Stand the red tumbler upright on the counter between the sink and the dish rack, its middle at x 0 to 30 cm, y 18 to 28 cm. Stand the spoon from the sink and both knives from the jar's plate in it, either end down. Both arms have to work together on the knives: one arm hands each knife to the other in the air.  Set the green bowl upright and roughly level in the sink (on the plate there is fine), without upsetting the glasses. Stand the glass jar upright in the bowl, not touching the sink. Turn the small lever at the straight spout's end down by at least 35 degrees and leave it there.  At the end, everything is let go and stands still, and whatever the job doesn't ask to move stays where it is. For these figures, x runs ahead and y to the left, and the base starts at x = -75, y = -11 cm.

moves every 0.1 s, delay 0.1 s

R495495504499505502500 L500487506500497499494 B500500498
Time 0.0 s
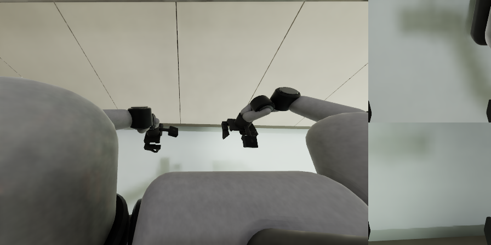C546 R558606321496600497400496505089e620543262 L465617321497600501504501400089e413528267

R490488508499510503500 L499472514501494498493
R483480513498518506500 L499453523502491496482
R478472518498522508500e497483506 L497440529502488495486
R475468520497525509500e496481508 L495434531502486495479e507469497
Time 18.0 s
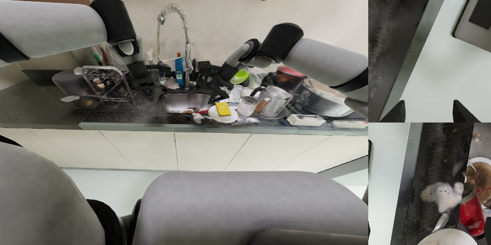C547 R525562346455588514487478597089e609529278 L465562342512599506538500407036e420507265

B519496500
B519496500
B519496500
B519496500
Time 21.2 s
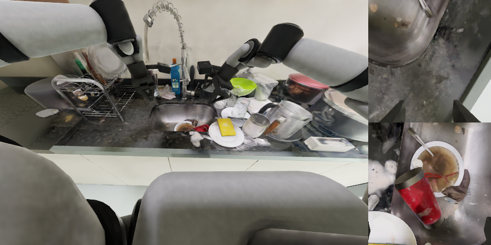C546 R524562349455588513487478597089e609529282 L465562345512599506538500408036e420507269

B519496500
B519495500
B514496500
B509497500
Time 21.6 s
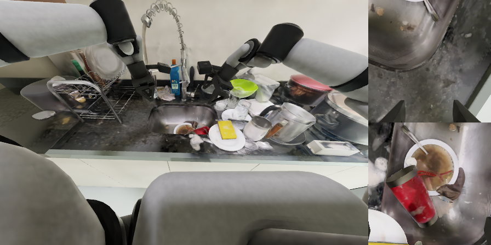C547 R523561345454588513486478597089e608528278 L463562340512599506539500408036e419506263

B505498500
hold
hold
hold
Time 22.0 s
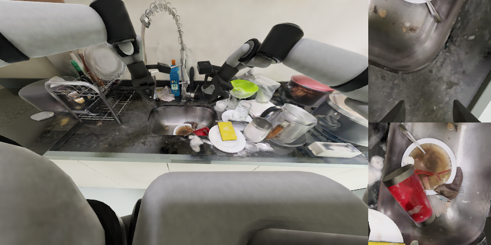C547 R523561344454588513486478597089e608528277 L463562340512599506539500408036e419507264

hold
L502513501497497499500
L505526503495495498500
L511548506492492497500
L514562507490489496500
L516569507488488496500
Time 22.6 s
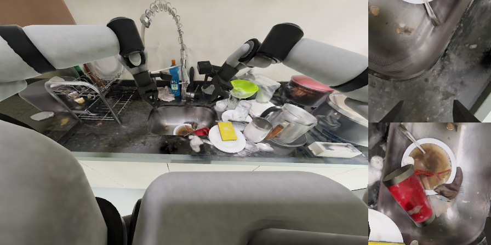C547 R523561344454588513486478597089e608528277 L465574342514599500547494412036e420513270

L517568508488489496500
L517567508489489495500
L518567507489489495500e518544528
L516569504489489496500e521542523
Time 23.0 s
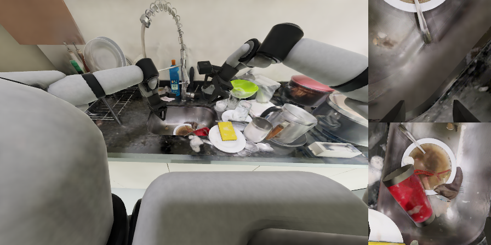C547 R523561344454588513486478597089e608528277 L470601346520597489561478424036e425532284

L517567503490490496500
L518566498492492496500
L516565497493493497500
L511550497495495497500
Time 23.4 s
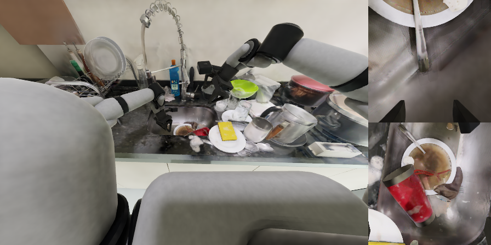C547 R523561344454588513486478597089e608528277 L475627346526594479570466437036e432548290

L509536498497496498500
L505515501e507503503
L503503504e503495503
L501496504
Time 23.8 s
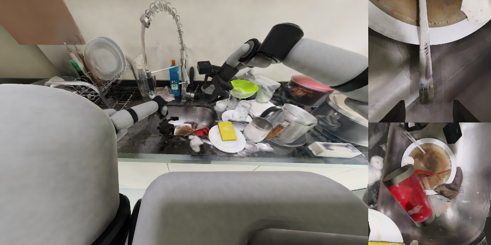C547 R523561344454588513486478597089e608528277 L477641343529592475573462443036e437557292

L501496505
L501497504
L501497504
L500497503
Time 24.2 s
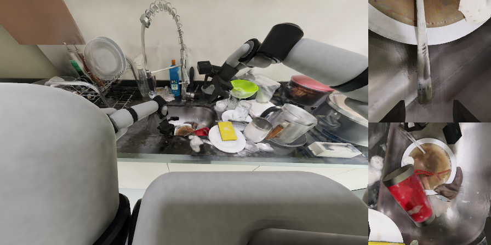C547 R523561344454588513486478597089e608528277 L477641344529592475572462443036e437556292

L500498502
L500498501
L500498501
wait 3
L502508498500499500500
L503518495500497500500
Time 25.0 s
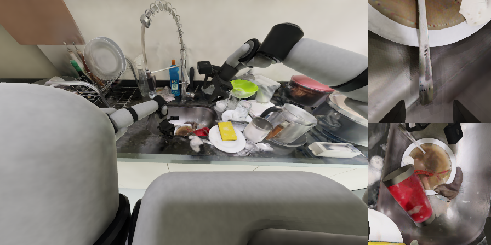C547 R523561344454588513486478597089e608528277 L477641345529593476573463442036e437556292

L505524492500497499500
L507530485497498499500
L508524487
L508517493
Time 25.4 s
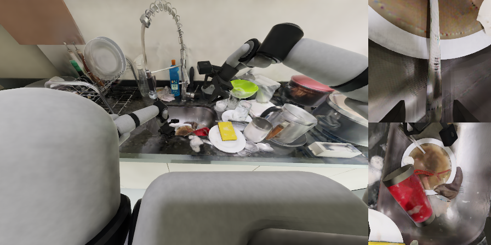C547 R523561344454588513486478597089e608528277 L478648343530593478575463444036e438561291

L505509497e503499501
L501505497e501496501
L500502495499500500464
L501499499500500500464
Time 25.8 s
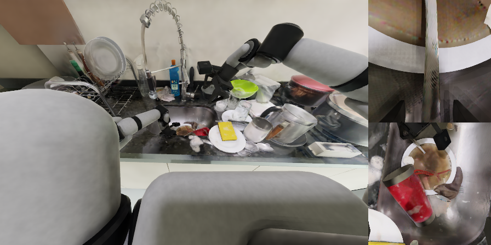C547 R523561344454588513486478597089e608528277 L480653341530593477575462445029e439563291

L500499500500500500478
L500499499500500500487
L500499499500500500488
L501499499500500500487
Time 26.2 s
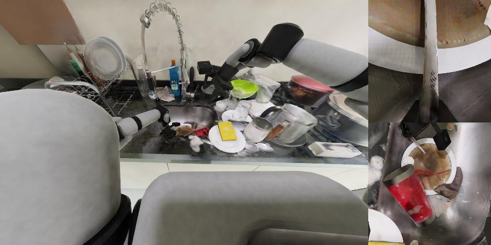C547 R523561344454588513486478597089e608528277 L480653341530593477575462445013e439563291

hold
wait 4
L496486503
L492474506
L486462510
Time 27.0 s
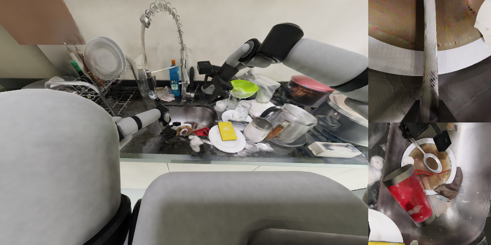C547 R523561344454588513486478597089e608528277 L481650342531592477574462444013e439562291

L482457511
Re500490497 L481450508500501501490
Re499488497 L481446504501503502490
R500496501 L478438501502505505490e488445495
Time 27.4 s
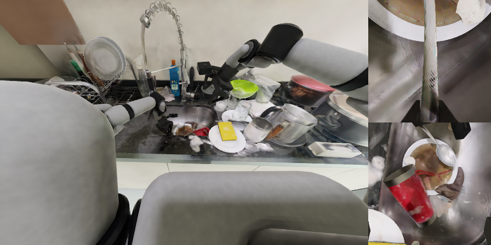C547 R523562344455588512486479597089e608527277 L475633346530593478573463443013e435550291

R499496501 L476434498503506506490e490437492
R499498500 L476429500505508507490
L476427502506510507490
Re499489496 L474431498507515511490
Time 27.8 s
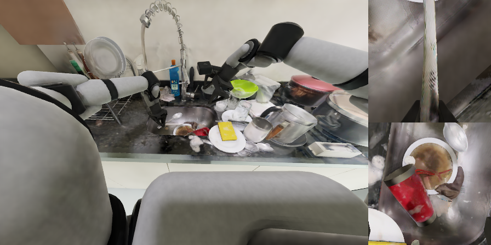C547 R523562344455588513486479597089e608526277 L467609344521595478569470435013e431528288

Re499488496 L472434496509518514490
R502510505498496497500 L473441496510521515490
R502523510497492494500 L475448497511522516490
R501544514492487490500 L475456494510523517490
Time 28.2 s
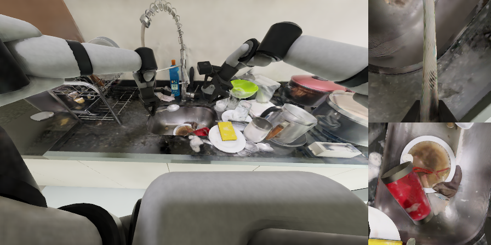C547 R524563346457589512483479596089e606525278 L457586342497599487552490415013e431507277

R498555516490482487500 L476458493510523517490
R499561520489480485500 L476457494511522516490
R497562519489479485500 L476457494511522516490
R496565514489480486500 L476457493510522517490
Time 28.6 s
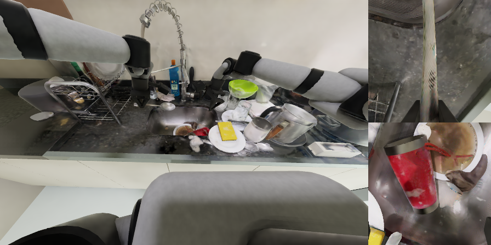C547 R526584355475596493458496591089e597532288 L449571340473596506521512403013e430496262

R495567507489481487500e458517528 L476458492510522517490
R494567497490483489500e462514521 L477457494510522516490
R496562493493486490500 L476458494510522516490
R495544494496489493500 L478460497511522516490
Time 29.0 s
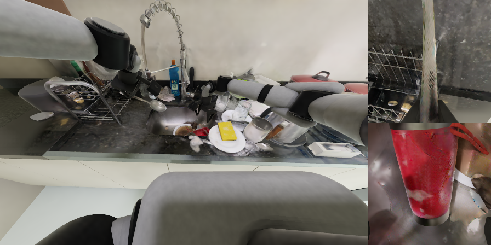C547 R526612358496597476439517578089e582541298 L441556337458586530483525405013e428491243

R496533493496492495500 L480461499511522516490
R499519493497496497500e486494505 L482463502511522517490
R501508494498498498500e490486503 L484464503511522516490
R500497501 L485466504510522516490
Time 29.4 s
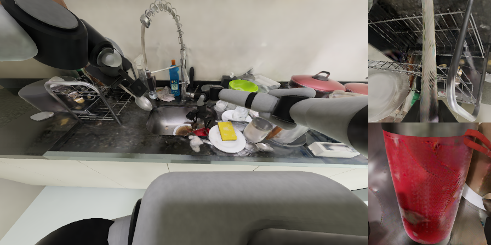C547 R526625355504595470435525571089e576545301 L435542338455569556447529421013e426494226

R498491506 L484466504510522516490
R498496501 L483466504510521516490
Re495487501 L482467504510521516490
Re494485501 L484467504510522516490
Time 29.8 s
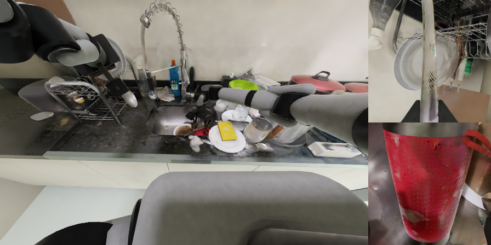C547 R525623356504596471434524571089e574543301 L431529340465551578418523448013e425499215

R501497502 L483468503510522516490
R498497501 L484470503509520515490
L485473503508518514490
L489481502506513511490
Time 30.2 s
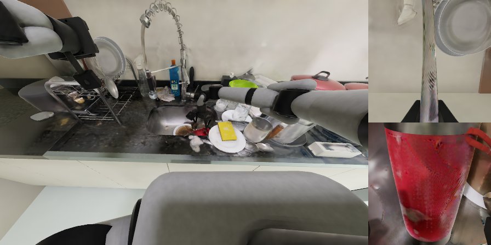C547 R525623356505596471434524571089e573540301 L427517343484533593402508480013e424502210

Re494488501 L490486501504509508490
Re494489501 L494493500502504504490
R501498501 L494498500
R500498501 L497500500
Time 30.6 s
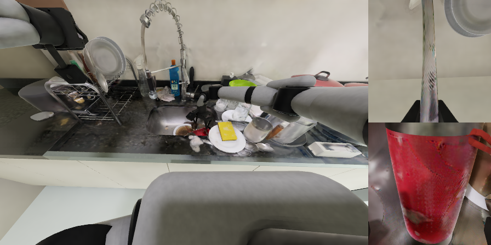C547 R526624356505596471434525571089e572538302 L425512343492527596400501492013e424503210

L497500500
L497500500
L497500500
L498500500
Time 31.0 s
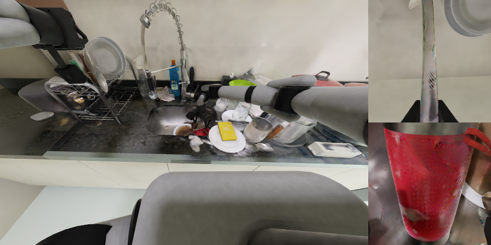C547 R525623356504596472434524571089e572538302 L425512343492527596400500492013e424503210

hold
hold
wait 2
R500509498500501500500
R499519495500502500500
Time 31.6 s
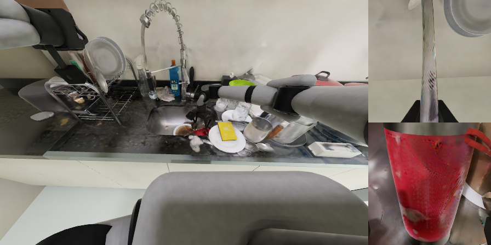C547 R525623356504596472434524571089e572538302 L424512343492527596400500492013e424503210

R501526493
R504530492500502499500
R506528494
R507524496
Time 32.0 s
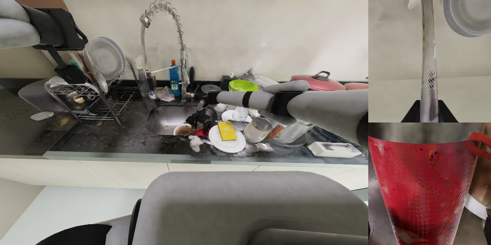C547 R525632354503596473435523573089e571542302 L424512343492527596400500491013e424503210

R506523497
R506523496
R504522495
R503520495
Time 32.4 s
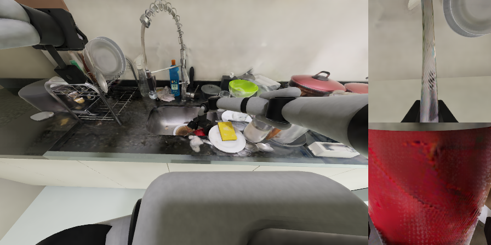C547 R528641354504596473436523573089e570546301 L424512343492527596400500491013e424503210

R501512496
R500505497
R499501499500499500460
R500501500500499500460
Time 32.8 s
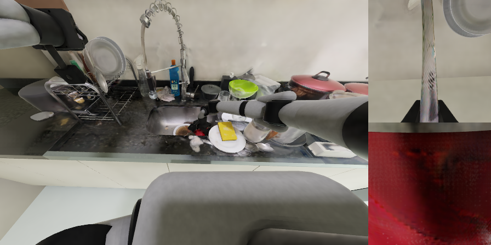C547 R529645353504596473436524573085e570548301 L424512343492527596400500491013e424503210

R500500499500500499460
R500501498499500499460
R501500499499500500460
hold
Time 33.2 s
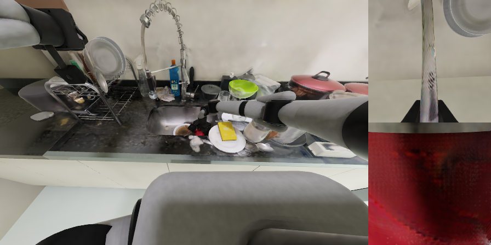C547 R529645353504596473436523573080e570549301 L424512343492527596400500491013e424503210

hold
R499493503
R497486508
R493477512
